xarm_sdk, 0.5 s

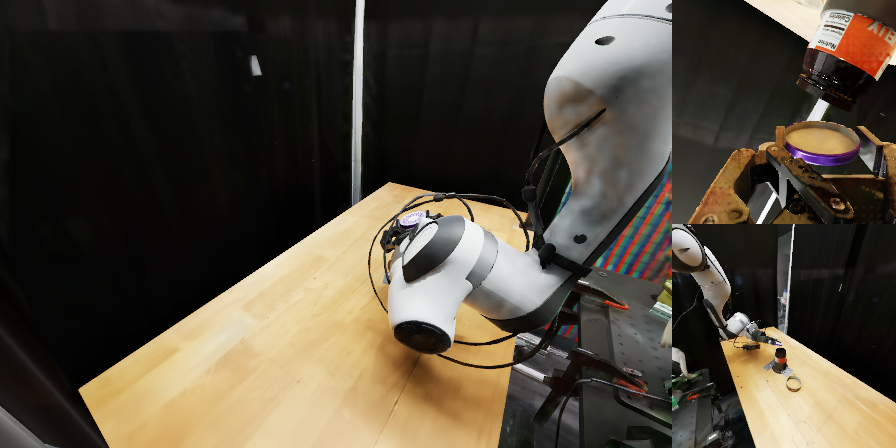R 570 120 166, 45 -89 -4, 80 42 -43, 66. Camera 350 662 470, 56 -66 -49, -77 -64 0
arm.set_servo_cartesian([570.5, 120.2, 166.2, -95.3, 64.2, -158.1])
arm.set_gripper_position(639)

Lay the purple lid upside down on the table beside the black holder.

arm.set_servo_cartesian([561.7, 183.0, 159.4, -97.6, 8.6, -154.7])
arm.set_gripper_position(251)
